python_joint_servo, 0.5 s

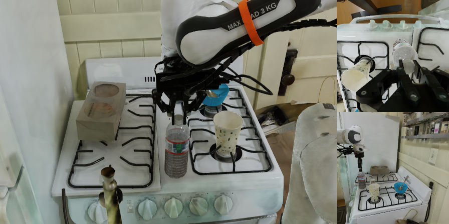R joints 67 -33 -37 -153 -23 124 58, 330 187 213, 0 0 -100, 18 98 0, 24. Camera -389 393 759, 80 -20 -57, -24 -97 0
arm.servo_j([1.168, -0.577, -0.645, -2.667, -0.408, 2.161, 1.006])
arm.gripper.move(0.024)

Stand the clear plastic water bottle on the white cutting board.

arm.servo_j([1.172, -0.575, -0.642, -2.660, -0.405, 2.147, 1.004])
arm.gripper.move(0.066)
